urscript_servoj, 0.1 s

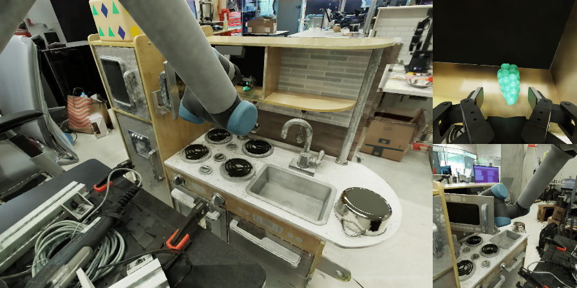R joints -189 -42 99 -207 -74 -9, 807 73 280, 87 14 -47, 16 -99 0, 62. Camera 163 -341 514, 64 55 -54, 62 -78 -5
servoj([-3.3038, -0.7374, 1.7287, -3.6174, -1.2911, -0.1590])
rq_move(70)

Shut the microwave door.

servoj([-3.3336, -0.8627, 1.8952, -3.6575, -1.2654, -0.1741])
rq_move(68)
